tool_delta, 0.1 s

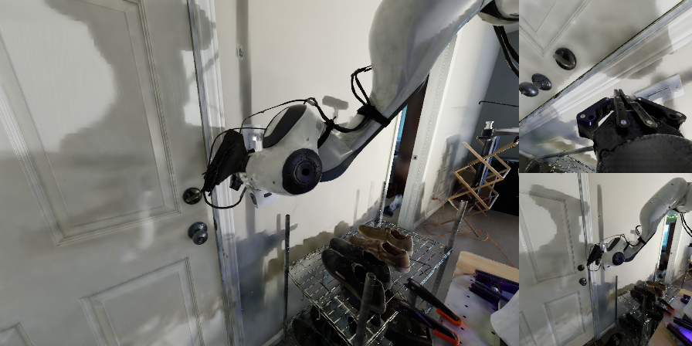R -85 132 533, -43 20 88, 44 -80 40, 5. Camera 476, -1 26 96, 100 4 0

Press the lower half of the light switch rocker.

R463571495511497547495
